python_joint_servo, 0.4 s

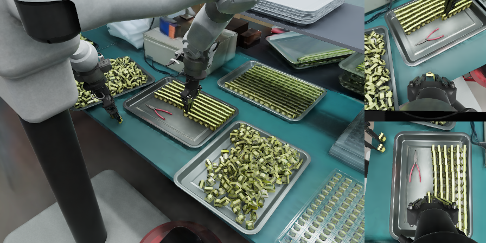R joints 29 59 -105 86 49 -27 -31, 452 -124 27, -1 14 -99, 100 10 0, 10. L joints 16 -50 72 -118 -103 20 -69, 251 46 17, 28 -13 -95, -43 -90 0, 27. Camera -222 -745 764, 55 53 -65, 69 -72 0
right.servo_j([0.511, 1.025, -1.837, 1.509, 0.862, -0.465, -0.542])
right.gripper.move(0.010)
left.servo_j([0.283, -0.872, 1.264, -2.061, -1.791, 0.352, -1.196])
left.gripper.move(0.027)

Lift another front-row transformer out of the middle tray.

right.servo_j([0.531, 1.053, -1.883, 1.506, 0.901, -0.444, -0.523])
right.gripper.move(0.000)
left.servo_j([0.269, -0.871, 1.257, -2.081, -1.819, 0.349, -1.220])
left.gripper.move(0.038)
